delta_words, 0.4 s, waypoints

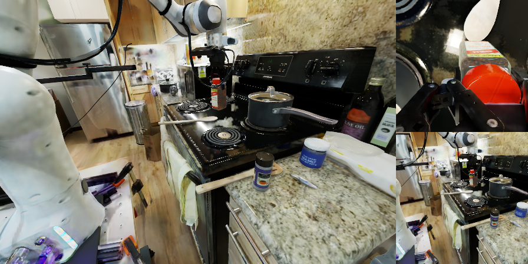R 87 144 758, 2 100 2, -61 0 79, 58. Camera 356, -3 45 89, 100 7 0

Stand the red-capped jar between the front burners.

R left 23 down 18 away 57 tipnear 1 cw 1 tipleft 1 close 40
